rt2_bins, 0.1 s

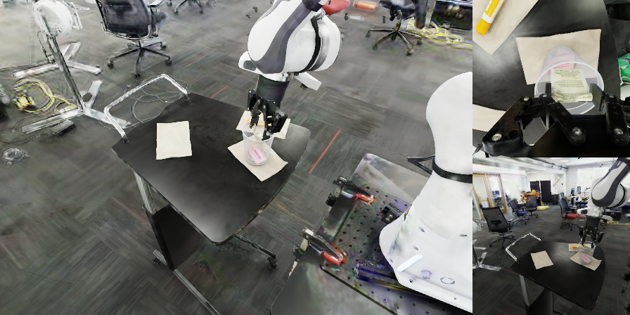R 442 -45 111, 8 17 -98, -91 42 0, 54. Camera 147 475 624, 40 -56 -72, -81 -58 0

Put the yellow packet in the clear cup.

0 128 128 128 128 128 128 196
